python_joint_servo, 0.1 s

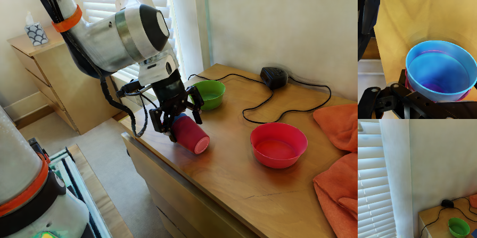R joints 9 6 -2 -158 -49 156 138, 358 16 28, 2 -31 -95, 100 7 -1, 88. Camera 117 -385 434, 39 69 -61, 79 -59 -17
arm.servo_j([0.150, 0.106, -0.036, -2.753, -0.856, 2.721, 2.414])
arm.gripper.move(0.088)

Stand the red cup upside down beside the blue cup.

arm.servo_j([0.028, 0.024, -0.030, -2.870, -0.342, 2.905, 1.823])
arm.gripper.move(0.089)
